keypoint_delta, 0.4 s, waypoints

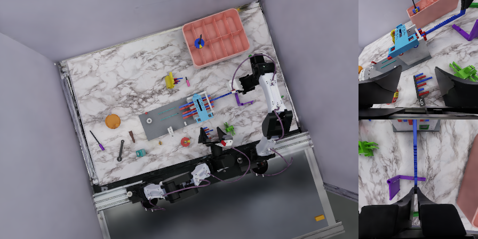R 305 1368 227, -50 83 -24, -38 3 93, 7. L 158 1386 22, -13 10 99, 93 36 8, 89. Camera 1462, 0 100 5, 100 0 0

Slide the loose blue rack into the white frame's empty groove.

R500491499499503514505501500 L500500500500500500500500500
